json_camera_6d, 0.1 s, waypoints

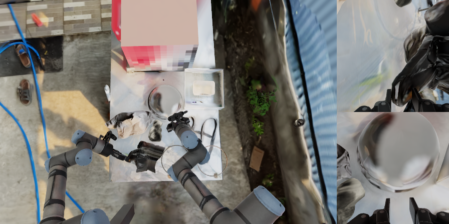R 38 50 1396, -20 -27 94, 90 -42 7, 32. L -244 267 1385, 70 46 55, 54 15 -82, 34. Camera 1468, 0 -17 -99
{"right": {"position": [0.038, 0.050, 1.396], "rotation": [-0.381, -0.866, -0.324, 0.903, -0.423, 0.071], "gripper": 0.032}, "left": {"position": [-0.244, 0.267, 1.385], "rotation": [0.466, -0.873, 0.145, 0.544, 0.153, -0.825], "gripper": 0.034}}

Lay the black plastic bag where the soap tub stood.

{"right": {"position": [0.036, 0.050, 1.401], "rotation": [-0.380, -0.865, -0.326, 0.903, -0.424, 0.072], "gripper": 0.032}, "left": {"position": [-0.244, 0.267, 1.386], "rotation": [0.464, -0.873, 0.150, 0.547, 0.149, -0.824], "gripper": 0.062}}
